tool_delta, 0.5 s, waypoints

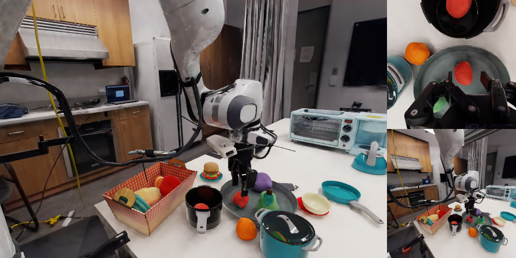R 139 360 556, -4 100 0, -27 -1 96, 60. Camera 433, -1 26 96, 100 3 0

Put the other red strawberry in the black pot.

R492499530501495500499
